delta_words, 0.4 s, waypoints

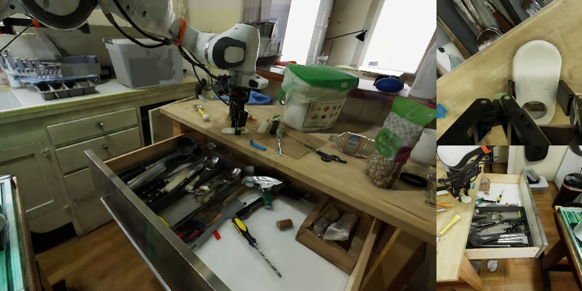R 86 323 742, 0 100 0, -22 0 98, 49. Camera 335, 3 47 88, 100 -6 0

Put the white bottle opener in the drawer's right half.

R right 2 up 38 away 2 tipaway 0 close 39
